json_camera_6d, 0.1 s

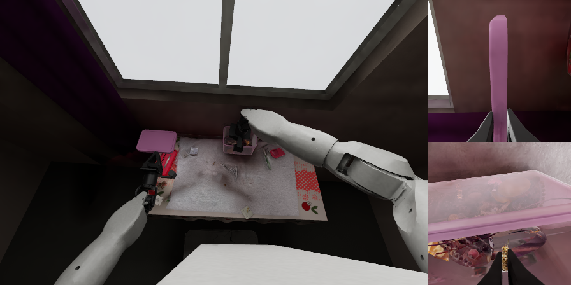R 116 -19 907, -10 39 91, -98 -20 -2, 5. L -263 56 794, 7 -88 47, -1 47 88, 11. Base. Head 0 62. Camera 878, 1 -47 -89
{"right": {"position": [0.116, -0.019, 0.907], "rotation": [-0.176, 0.897, -0.407, -0.979, -0.202, -0.021], "gripper": 0.005}, "left": {"position": [-0.263, 0.056, 0.794], "rotation": [0.998, 0.064, -0.023, -0.010, 0.472, 0.881], "gripper": 0.011}, "base": [0.000, 0.000, 0.000], "head": [-0.001, 1.077]}

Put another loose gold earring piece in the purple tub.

{"right": {"position": [0.119, -0.014, 0.916], "rotation": [-0.173, 0.889, -0.423, -0.982, -0.191, 0.000], "gripper": 0.003}, "left": {"position": [-0.263, 0.056, 0.794], "rotation": [0.998, 0.066, -0.022, -0.012, 0.472, 0.881], "gripper": 0.000}, "base": [0.000, 0.000, 0.000], "head": [0.000, 1.076]}
